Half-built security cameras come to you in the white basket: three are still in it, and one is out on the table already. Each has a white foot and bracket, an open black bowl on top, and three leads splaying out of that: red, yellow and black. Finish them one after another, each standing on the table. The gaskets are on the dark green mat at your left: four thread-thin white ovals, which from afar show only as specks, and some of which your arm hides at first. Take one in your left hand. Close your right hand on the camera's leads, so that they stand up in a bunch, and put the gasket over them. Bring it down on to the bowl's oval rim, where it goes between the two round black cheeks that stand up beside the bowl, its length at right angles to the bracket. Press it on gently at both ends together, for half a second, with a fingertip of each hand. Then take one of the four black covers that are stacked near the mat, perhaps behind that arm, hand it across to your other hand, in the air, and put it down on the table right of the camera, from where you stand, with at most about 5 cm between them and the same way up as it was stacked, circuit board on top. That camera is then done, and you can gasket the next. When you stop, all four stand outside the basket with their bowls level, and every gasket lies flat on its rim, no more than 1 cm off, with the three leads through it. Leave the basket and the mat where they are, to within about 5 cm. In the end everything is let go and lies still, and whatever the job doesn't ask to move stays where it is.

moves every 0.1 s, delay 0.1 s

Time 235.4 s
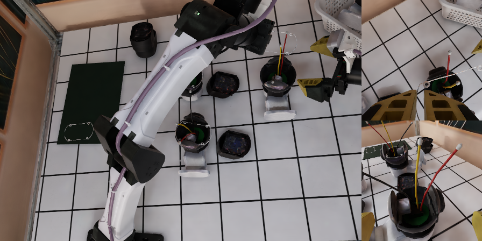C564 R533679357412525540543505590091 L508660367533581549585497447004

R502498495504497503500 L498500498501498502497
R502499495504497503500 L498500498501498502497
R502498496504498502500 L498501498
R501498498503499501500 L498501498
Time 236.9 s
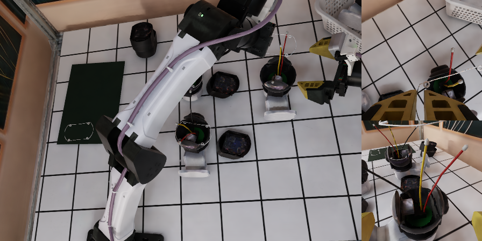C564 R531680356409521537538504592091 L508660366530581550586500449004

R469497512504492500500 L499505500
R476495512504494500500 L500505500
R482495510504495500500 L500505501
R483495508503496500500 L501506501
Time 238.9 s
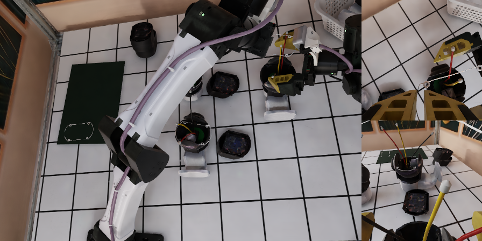C564 R515679361405519525525500597091 L508661366528582550587500450004

hold
hold
R500500500500500499460
R500500500500500499460
R500501500500500499460
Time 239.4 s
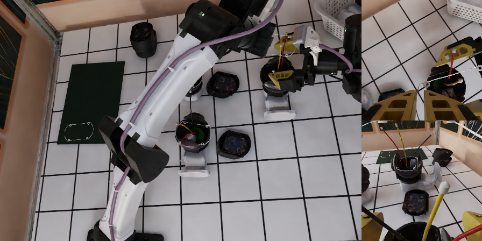C564 R515679361405519525525499597063 L508661366528582549587500450004

R500502499499500500460
R500503499498500500460 L500498501
R500502499498500500476 L500498501
R501502499498500500494 L500498501
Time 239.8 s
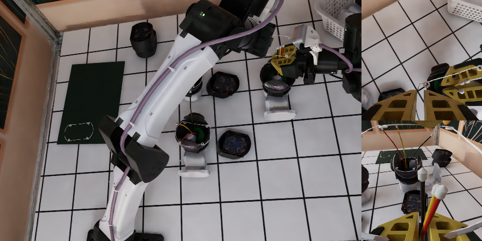C564 R515679361405519525525498597004 L508661366528582549587500450004

R500502499 L500498501
R501502499 L500498500
R500502499 L500498501
R501502499 L500498500
R500502499 L500498500
R500502499 L500498501
R500502499 L500497501
L500497501
L500497501
L500497501
L500497501
L500497500
L500497500
L500497500
L500498500
L500498500
L500502500
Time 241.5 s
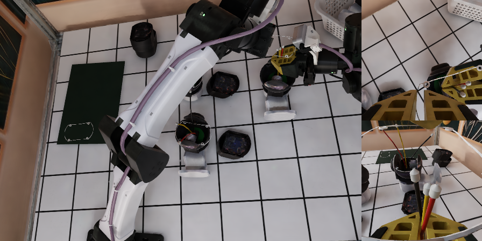C564 R515679361405519525525499597002 L508661366528582549587500450004

L500507500
L499514500
L499515500
L499513501
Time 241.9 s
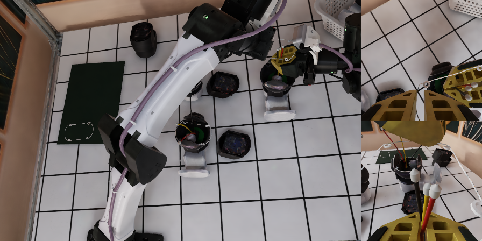C564 R515679361405519525525499597002 L508666366527583548587500450004

L500510502502500498497
L500503502503500498497
L500498502503500498497
L500495501
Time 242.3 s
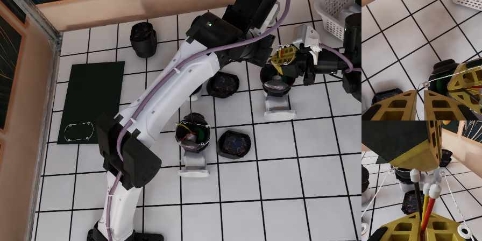C564 R515679361405519525525499597002 L508671366527583548587500450004

L499494500
R500501499500500500519 L498495499
R500501499500500500519 L497497498
R500501500500500500515 L497498498
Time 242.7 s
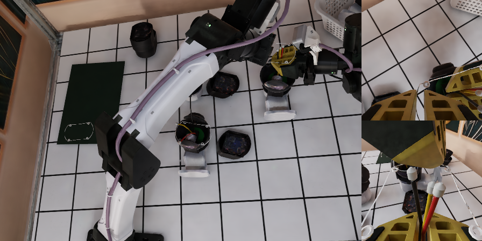C564 R515680361405519524525500597012 L508670367528582550587500450004

R500497501 L498499499
R500495502
R500495502
R515494498502504500510
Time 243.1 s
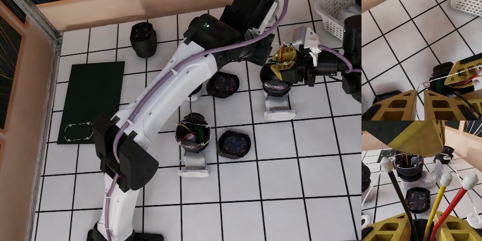C564 R515681361405520524525502597020 L507669366528582550587500450004

R529494495501508500510
R541492491501511500517
R550486492501514500513
R540481496504511499507
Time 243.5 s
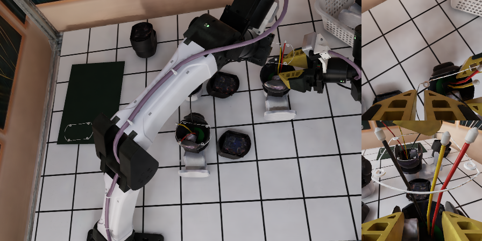C564 R523684358407521529531506595038 L507669366528582550587500450004

R532476497506509499507
R528478497506508499507
R520483496504506499500 L501509499
R514485499505504499500 L502517498499500499497
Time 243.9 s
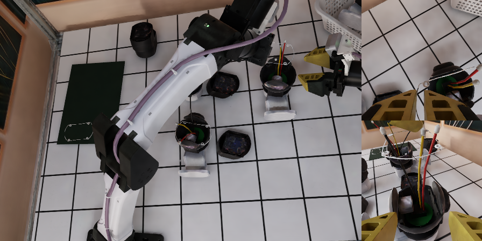C564 R533682356410521537539507592048 L507669366528582550587500450004

R506484500505502499500 L502515498
R504485499505502499500 L504512499
R504485499505502499500 L506505500502500496497
R504484500505502499500 L506506499502500497497
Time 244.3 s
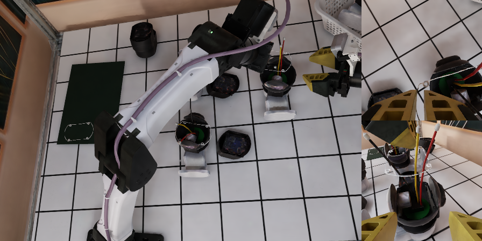C564 R535682356410522538541507591048 L507676365527583548587501450004

R504485502505502499500 L506504499502500497497
R504490503504501499500 L507502499502500497497
R503497503 L507502498502500497497
R502500503 L507501498501500497497
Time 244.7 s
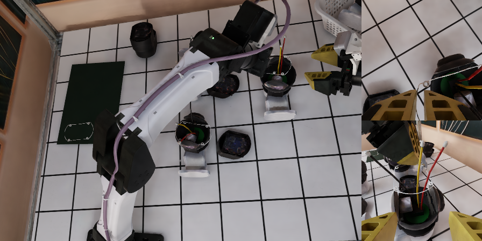C564 R535678355410520540541504591048 L507680365527583548587501450004

R500500502 L506502497
R500500502 L506501498
R500499502 L505501497
L505498497
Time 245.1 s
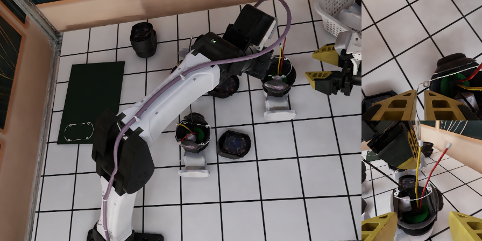C564 R536678356411520540542504591048 L507682365528583549587500450004

L505496497
L505495497
L505495497
L505495497
